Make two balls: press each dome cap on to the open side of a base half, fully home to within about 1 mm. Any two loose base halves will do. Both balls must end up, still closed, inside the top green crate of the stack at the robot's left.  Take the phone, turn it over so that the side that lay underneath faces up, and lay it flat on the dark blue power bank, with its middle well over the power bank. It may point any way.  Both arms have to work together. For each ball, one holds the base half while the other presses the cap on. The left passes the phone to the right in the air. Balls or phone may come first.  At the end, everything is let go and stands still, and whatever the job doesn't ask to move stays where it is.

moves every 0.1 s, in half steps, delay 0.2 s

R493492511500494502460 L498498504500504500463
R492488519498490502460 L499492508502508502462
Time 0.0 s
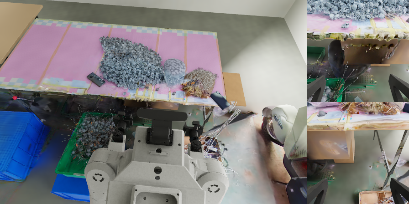C558 R580807395507537593600504491089e561793238 L460799409509533594600499490089e451794250

R476466544498476504468 L494486519502514504476
R464448564497464506488 L490480527503522506500
R456430586499456506500 L487472535503528508500
R455422597499452506500 L486468539505530508500
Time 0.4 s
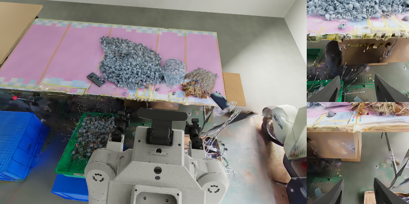C558 R576804400494540591600508503043e566795244 L460799410516533593599500483049e447794252

R443428602496446504500e624516653 L486470541503530508500
R433428607494442503500e634502674 L486470541503532510500
R420436614492436497500e640486696 L486468543503532510500
R405440621491432493500e641468722 L482466544501530510500
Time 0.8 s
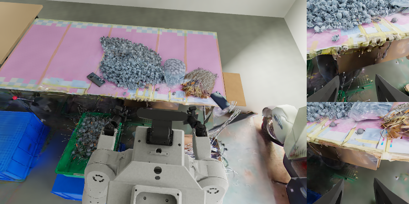C558 R565793414466540585594514531043e582799263 L457794417534533588593504462051e430795263

R387448629489428485500e635450745 L484466546499530510500
R374454636486424479500e625430770 L484464546499530512500
R365456645483422471500e613410791 L482470548499530512500
R355458654481420466500e599386812 L482476548497528510500
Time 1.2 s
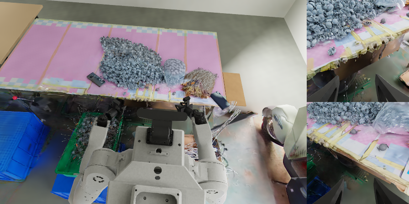C558 R553788425447543574584514552043e595798283 L455790425551537578582509443051e413792277

R346460663478420458500e581362834 L484484548495526511500
R337460674477418450500e561336854 L486488547495524511500
R324464683474420440500e532312873 L484490550495524511500
R313468696472422430500e499286888 L481492554493522511500
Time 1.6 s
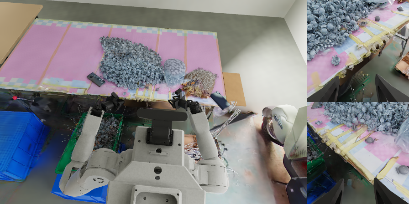C558 R540785435436547560573513567043e601795303 L452787433562543565568511428051e400786293

R300478703469428421500e460266895 L481492554493522511500
R285486715468432411500e418242903 L479488556493522511500
R286500712467438407500e391238888 L479488556493520511500
R286510710469444402500e359232872 L477488556491518509500
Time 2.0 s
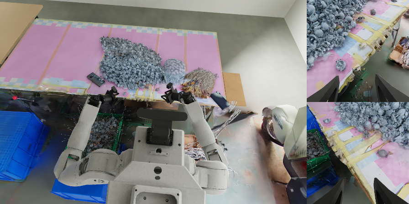C558 R525785444431555546561511578043e601788323 L450788442570552549553509415051e391778311

R309518696473450406500e358246838 L479486554491516509500
R340514679478456412500e369262801 L482486540495510507500
R365520667480464415500e372278769 L484486542495510507500
R395516650485470423500e387298731 L486492539491512507500
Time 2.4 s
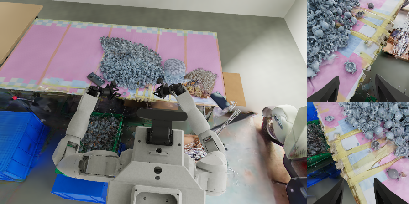C558 R511788453432565534552510585043e596779341 L447788451572559537543504410051e389771325

R422516632490476431500e399320696 L484502544489512507500
R444508616493482440500e414344662 L486484539496508504500
R465502598495486450500e431368629 L491482529500506502500
R481494580498490460500e447394599 L497490512
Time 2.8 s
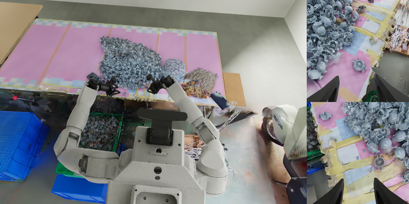C558 R501792460439575525546507589043e590769356 L445789456573563527536499407051e389767334

R494488563499496472500e462420570
R502484544501498484500e476450542 L500504498
R504484522
R502496504
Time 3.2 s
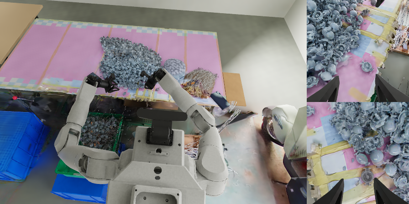C558 R496792471454586521541500591043e583756369 L444786459573563526534500406051e390765338

R508510499
R508508501
R508506503
R506504501
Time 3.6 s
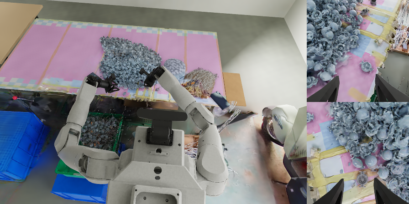C558 R496790471453586521541500591043e581754371 L444786459573564526534500406051e390765338

R504502500
hold
hold
hold
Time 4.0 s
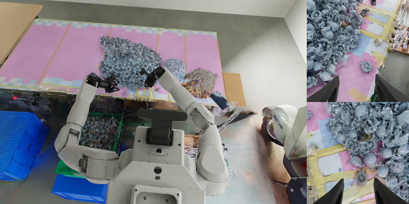C558 R497791472454586521542500591043e582754371 L444786459573564526534500406051e390765338

hold
R498506502
R500514502
R500524504
R500532504502498498500
R498534504
R494532503
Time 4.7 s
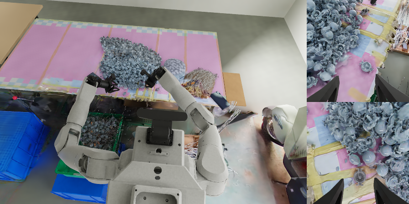C558 R498794472454586521542500591043e581755370 L444786459573564526534500406051e390765338

R494524503
R496518500
R498514500
R496514500
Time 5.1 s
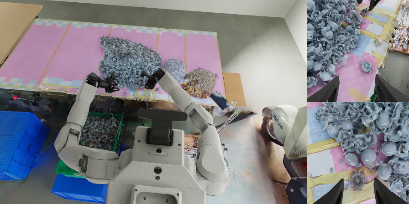C558 R498799473455587521541499591043e580756370 L444786459573564526534500406051e390765338

R496512500
R496510500
R496504500
hold
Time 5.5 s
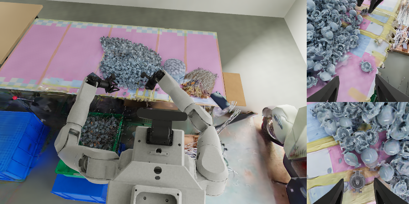C558 R498801473455587521541499591043e579757369 L444786459573564526534500406051e390765338

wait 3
R496502500
R496504500
R496506498
R496508498
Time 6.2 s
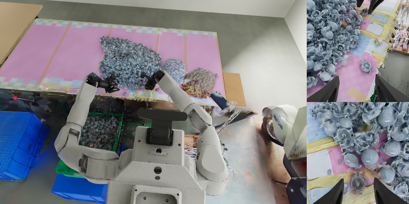C558 R498802473455586521541499591043e579757369 L444786459573564526534500406051e390765338

R496510498
R498510500
R500508500
R500506500
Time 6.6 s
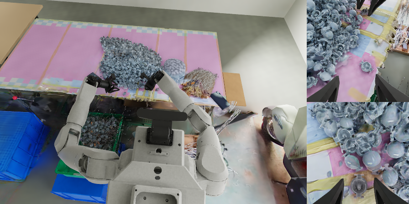C558 R497803473455586521541499591043e578757369 L444786459573564526534500406051e390765338

R500504500500500500470
R500502500500500500470
R500502500500500500483
R500502500500500500490
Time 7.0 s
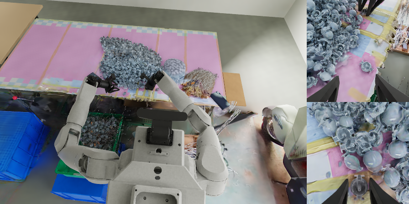C558 R497804473455586521541499591023e578758369 L444786459573564526534500406051e390765338

R500502500500500500490
R500500500500500500490
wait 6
R502496500 L506498499504500500500
R502492500 L514496497506502497500
R502480498 L533494489514504495500
R502468498 L547488486521504492500
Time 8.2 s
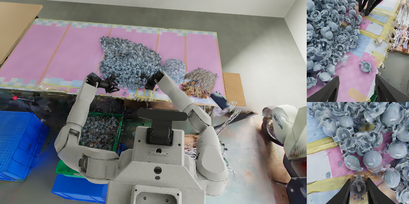C558 R497804473454586521541499591023e578758369 L445787459573563526533500406051e390766338

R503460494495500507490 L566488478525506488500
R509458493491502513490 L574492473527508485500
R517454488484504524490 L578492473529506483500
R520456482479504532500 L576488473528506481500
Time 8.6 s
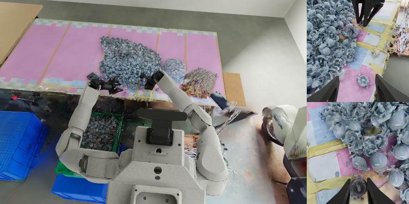C558 R496801471452586518540503592019e579758369 L454784456576555533531514406051e392770333

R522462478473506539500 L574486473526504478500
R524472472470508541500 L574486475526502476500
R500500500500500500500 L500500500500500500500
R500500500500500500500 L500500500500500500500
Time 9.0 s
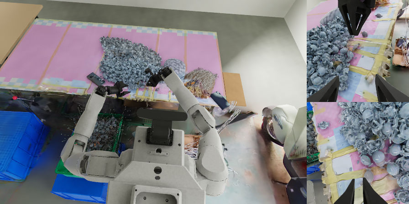C558 R499789468433573508539526588012e583758368 L468781452584537540530530410051e397778326

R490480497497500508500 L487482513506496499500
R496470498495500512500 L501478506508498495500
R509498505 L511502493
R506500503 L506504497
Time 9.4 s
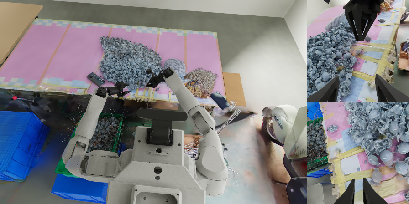C558 R498789466429570506538531587012e584760366 L468780453584534543532533411051e399780325

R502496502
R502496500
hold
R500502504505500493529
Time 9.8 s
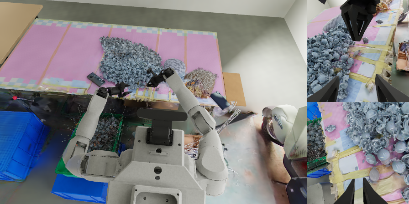C558 R499789467430571506539531587012e584760366 L469780452584534542531532411051e399780325

R497506506509500489529
R491512509518500482517
R487514513524500476500
R485518511526498474500
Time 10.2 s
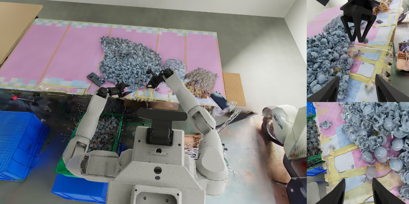C558 R500792468434574510541525588039e584760366 L469781452584534541531532410051e399780325

R485518513524498476500
R487516509517498484500
R486518505509498493500
R492520503
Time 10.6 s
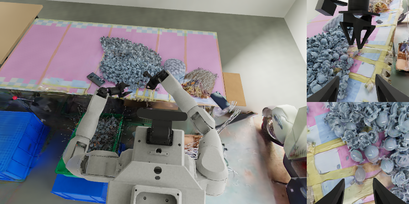C558 R499797471449583523544502590040e583760366 L470781452584534541531532410051e399780325

R494522501
R498522498
R498524496
R496518498
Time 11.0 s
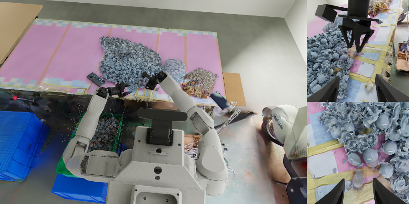C558 R498799472450583525543499590040e582760366 L470781452584534541531532410051e399780325

R496514498
R493506493e508498499
R493502487e512500497
R496498478
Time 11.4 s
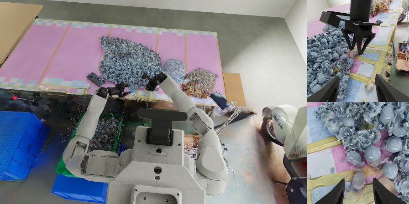C558 R498803471450583525543499590040e582762365 L470781452584534541531532410051e399780325

R500496480
R502498478
R499504472
R497504472
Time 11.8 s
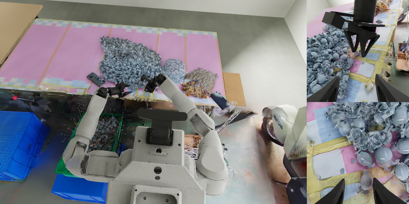C558 R497802467449582525543499590040e584763364 L470781452584534541531532410051e399780325

R498502476
R499490486
R499480494
R500468500
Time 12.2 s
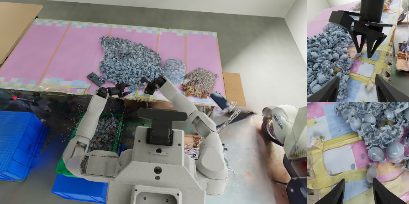C558 R496802463450583524542499591040e586764362 L470781452584534541531532410051e399780325

R498458500
R498460504
R498468504e513480513
R500484500e511486509
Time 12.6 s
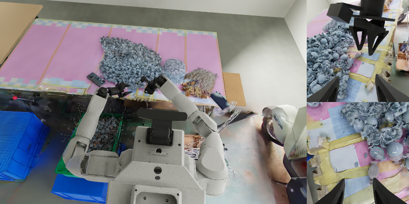C558 R496798462450583524542500591040e587764362 L470781452584534541531532410051e399780325

R504492502
R502496502
hold
hold
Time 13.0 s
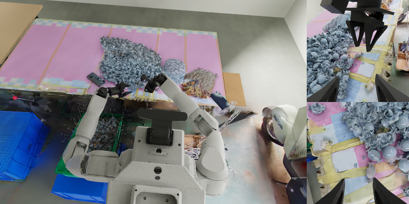C558 R496795462449583524542500591040e589761364 L470781452584534541531532410051e399780325

R498500504500502500500
R497502508500504500500
R495504516500508500500
R494508523500510500500
R488510521500508500500
R486514519498508500500
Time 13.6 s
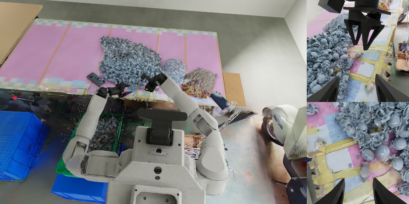C558 R497794466451583528547498588040e587761364 L470781452584534541531532410051e399780325

R490518517498508500500
R493518515500508500500
R494524505e496500500
R496530500e502498502
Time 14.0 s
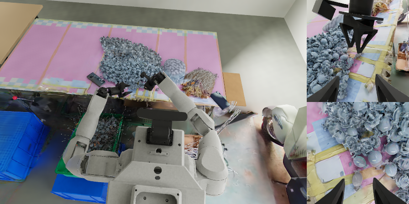C558 R496797470453583530552498586040e583762365 L470781452584534541531532410051e399780325

R498526498
R504518504
R502512504
R500514500
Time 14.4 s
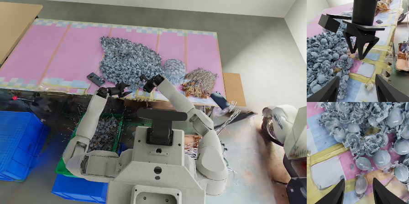C558 R495802469453583530552499585040e582762365 L470781452584534541531532410051e399780325

R498512502
R500512500
R500508500498500502472
R498504498498500502472e504494504
